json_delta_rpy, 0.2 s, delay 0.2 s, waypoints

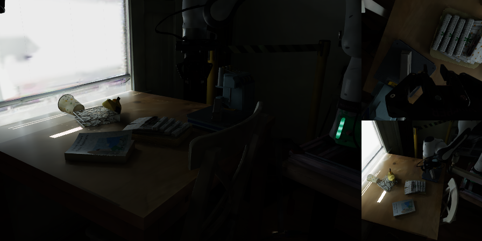R 451 343 183, -1 -1 -100, 69 73 -1, 36. Camera -438 1104 449, 75 -58 -33, -62 -79 0

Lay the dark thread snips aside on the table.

{"arm": {"position": {"x": 32.6, "y": 56.6, "z": -23.5}, "rotation": {"roll": 0.3, "pitch": -0.5, "yaw": -5.3}, "grip": 0.40}}
